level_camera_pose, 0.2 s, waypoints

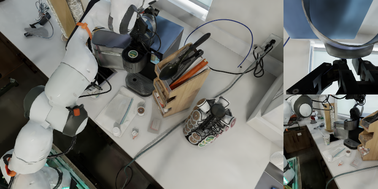R 44 618 767, 36 73 58, -84 -2 55, 18. Camera 1056, 0 89 46, 100 0 0
R511654442536573558416498555018

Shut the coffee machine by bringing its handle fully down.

R512657440538575554418500557019
